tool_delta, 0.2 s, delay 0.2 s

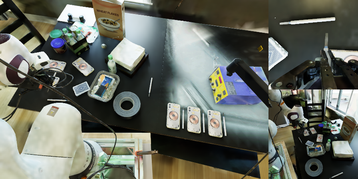R -449 718 375, 0 100 1, -99 0 11, 8. Camera 809, 3 90 44, 100 -4 0

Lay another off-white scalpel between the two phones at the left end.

R446534506500501408492
